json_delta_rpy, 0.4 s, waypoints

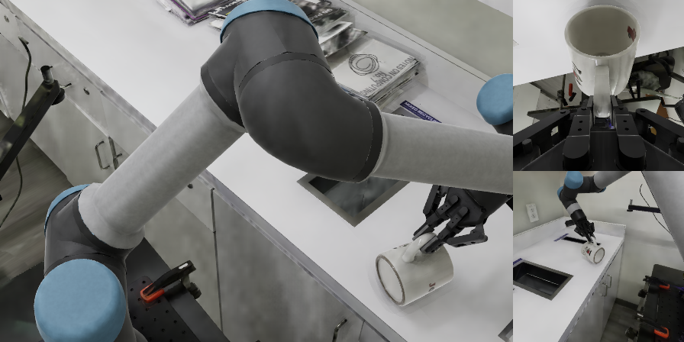R 533 -181 143, -69 19 -70, -26 -96 0, 16. Camera -92 -488 1020, 42 52 -74, 77 -63 0

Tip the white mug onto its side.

{"arm": {"position": {"x": 0.5, "y": 0.6, "z": -3.2}, "rotation": {"roll": -0.1, "pitch": -0.1, "yaw": 0.1}, "grip": 0.01}}
